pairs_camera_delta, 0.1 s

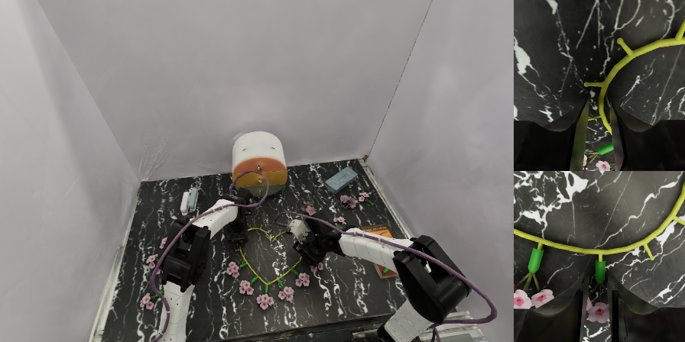R 185 316 889, -36 45 82, 55 -60 58, 22. L -70 282 951, -1 59 80, 99 -9 7, 22. Camera 892, -3 -70 -72

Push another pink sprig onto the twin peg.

R: position x=-2 y=-7 z=-1 rotation rx=-1.3 ry=+4.1 rz=+4.0 grip=-1 | L: position x=+1 y=-22 z=-20 rotation rx=+2.5 ry=+1.5 rz=-1.3 grip=+1
